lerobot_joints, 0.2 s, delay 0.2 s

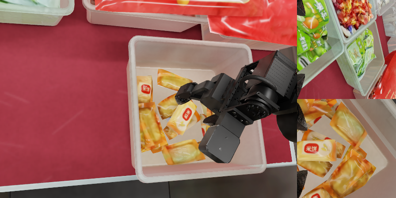R joints -46 -53 83 -136 43 28 88, 256 -127 83, 0 0 -100, 59 81 0, 68. L joints 21 22 66 -110 -3 28 -95, 271 541 223, 70 -44 -57, -52 -85 1, 92. Camera 157 198 699, 19 -33 -92, -7 -94 33
{"right_j1.pos": -45.5, "right_j2.pos": -52.6, "right_j3.pos": 83.0, "right_j4.pos": -136.0, "right_j5.pos": 42.6, "right_j6.pos": 28.2, "right_j7.pos": 88.5, "right_grip.pos": 73, "left_j1.pos": 21.2, "left_j2.pos": 22.4, "left_j3.pos": 65.8, "left_j4.pos": -110.0, "left_j5.pos": -2.8, "left_j6.pos": 27.8, "left_j7.pos": -94.9, "left_grip.pos": 100}

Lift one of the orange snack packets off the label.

{"right_j1.pos": -43.8, "right_j2.pos": -51.4, "right_j3.pos": 84.8, "right_j4.pos": -132.4, "right_j5.pos": 44.0, "right_j6.pos": 27.3, "right_j7.pos": 85.2, "right_grip.pos": 73, "left_j1.pos": 21.2, "left_j2.pos": 22.4, "left_j3.pos": 65.8, "left_j4.pos": -110.0, "left_j5.pos": -2.8, "left_j6.pos": 27.8, "left_j7.pos": -94.9, "left_grip.pos": 100}
